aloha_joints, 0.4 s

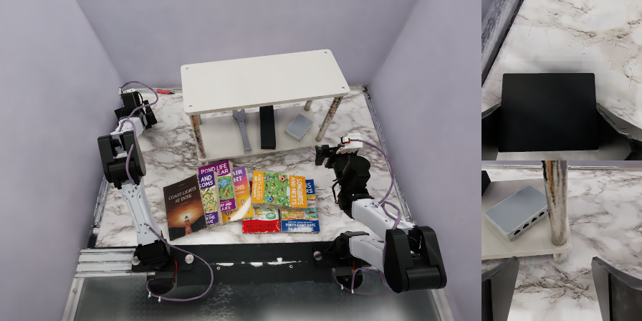R joints 3 64 16 42 0 0, 345 -282 146, 99 7 -12, 7 -100 0, 78. L joints 13 131 94 -5 -11 -8, 561 463 30, 67 35 -65, 44 -90 -3, 83. Camera -146 52 945, 49 -2 -87, -3 -100 0
[0.224, 2.281, 1.642, -0.079, -0.196, -0.140, 0.95, 0.047, 1.109, 0.271, 0.741, -0.003, -0.005, 0.89]

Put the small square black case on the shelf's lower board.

[0.220, 2.195, 1.664, 0.004, -0.205, -0.126, 0.75, 0.047, 1.109, 0.271, 0.741, -0.003, -0.005, 0.89]
